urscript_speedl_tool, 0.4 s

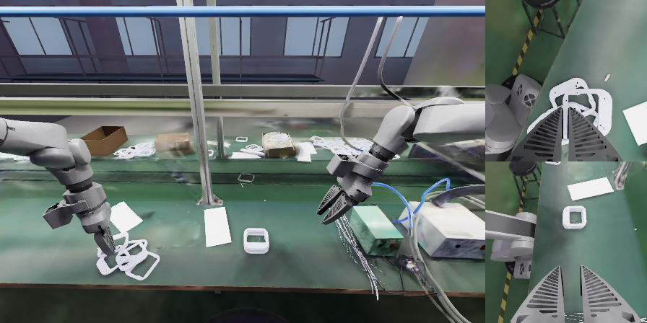R 260 467 454, -41 91 -1, -1 0 100, 33. L -422 567 400, 7 99 -10, -43 12 90, 8. Base. Camera 627, 0 50 86, 100 0 0

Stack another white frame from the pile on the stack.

speedl(in_tool([0.000, 0.000, 0.000, 0.00, 0.00, 0.00]), a=5) # right
rq_move(185) # right
speedl(in_tool([-0.011, 0.004, -0.024, -0.06, -0.01, 0.00]), a=5) # left
rq_move(255) # left
set_base([0.000, 0.000, 0.000])
